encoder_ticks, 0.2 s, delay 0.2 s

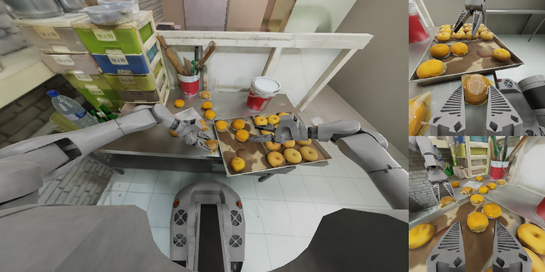R joints -73 -50 19 -107 21 -21 62, 460 -259 83, 44 68 -59, 84 -54 0, 96. L joints 17 57 58 -109 -24 23 -51, 411 -2 25, -3 -71 -71, -100 4 0, 70. Base. Head 0 54. Camera 48 25 613, 59 1 -81, 1 -100 0
1217,1482,2262,826,2284,1804,2758,96,2236,2696,2706,805,1776,2307,1465,70,0,0,2048,2048,2666

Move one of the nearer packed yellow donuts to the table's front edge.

1217,1482,2262,826,2284,1804,2758,97,2233,2711,2694,794,1764,2312,1454,71,0,0,2048,2048,2666
